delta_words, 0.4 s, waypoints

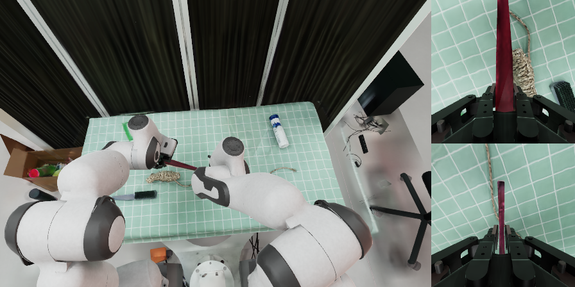R -11 1058 356, -20 98 7, -29 1 -96, 11. L -223 1078 415, 9 100 -3, -28 -1 -96, 22. Camera 1179, 0 91 42, 100 0 0

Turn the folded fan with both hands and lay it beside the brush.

R left 13 down 1 near 1 ccw 13 close 11 L left 22 up 5 near 50 ccw 12 close 22
